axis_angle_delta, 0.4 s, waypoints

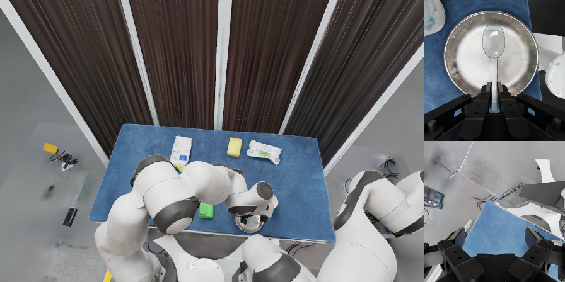R 179 -578 331, -1 0 -100, -47 88 1, 85. L 264 -172 42, 4 12 -99, -96 27 0, 7. Camera -134 -32 1239, 56 3 -83, 8 -100 2

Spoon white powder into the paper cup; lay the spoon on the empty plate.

right position: 0.0 0.0 0.0; rotation: 0.12 0.42 -0.90 0.3
left position: 0.2 -0.1 -0.9; rotation: -0.26 0.53 0.81 0.7; gripper: 2.8
